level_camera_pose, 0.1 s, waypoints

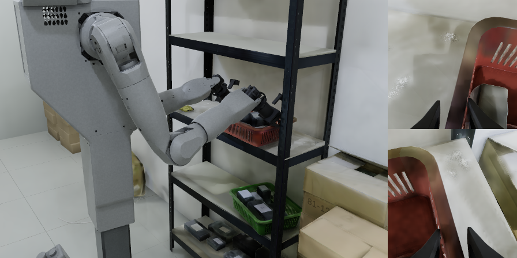R 379 571 1614, 69 69 22, 31 0 -95, 27. L 199 568 1886, 47 69 54, 75 1 -66, 27. Base. Camera 1096, 0 34 94, 100 0 0
R595643653569569522531500405027 L550642722547569554575501434027 B500500500

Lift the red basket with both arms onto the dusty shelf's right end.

R605643655570568523531500405000 L559643723547569554575500434000
